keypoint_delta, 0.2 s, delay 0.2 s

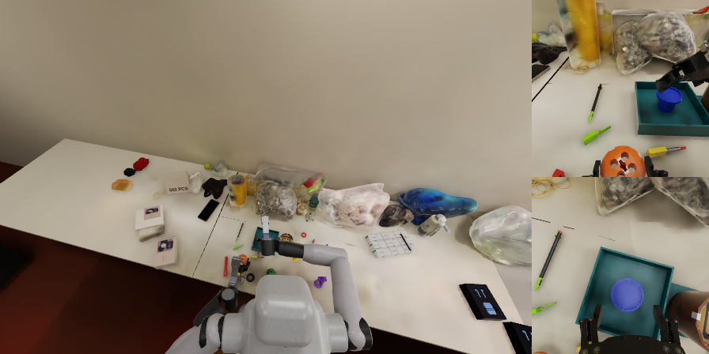R 22 1168 508, -2 87 50, 100 0 4, 70. L -115 1212 400, 13 50 86, 99 0 -15, 62. Camera 1269, 2 76 65, 100 -2 0

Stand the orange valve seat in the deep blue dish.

R506496496501497503492497505 L500496503496500499517500500
